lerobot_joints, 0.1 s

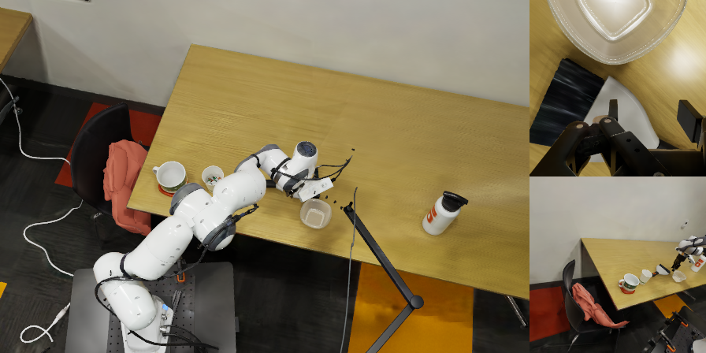R joints -58 52 6 -78 -5 129 -78, 437 -580 108, -1 2 -100, -43 90 3, 60. Camera -403 -391 1928, 45 -3 -89, -7 -100 0
{"j1.pos": -57.6, "j2.pos": 52.0, "j3.pos": 5.9, "j4.pos": -77.9, "j5.pos": -4.5, "j6.pos": 129.1, "j7.pos": -77.9, "grip.pos": 68}

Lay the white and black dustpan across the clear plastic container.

{"j1.pos": -57.5, "j2.pos": 50.3, "j3.pos": 8.5, "j4.pos": -82.4, "j5.pos": -7.7, "j6.pos": 132.8, "j7.pos": -88.2, "grip.pos": 69}
